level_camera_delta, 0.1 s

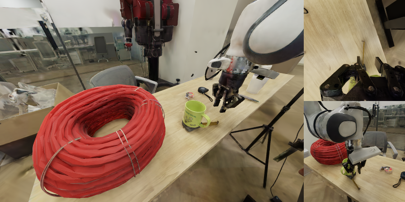R 291 290 344, 1 100 -2, 11 -2 -99, 37. Camera 408, -2 58 82, 100 4 0

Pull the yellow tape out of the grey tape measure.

R506517500502499501499
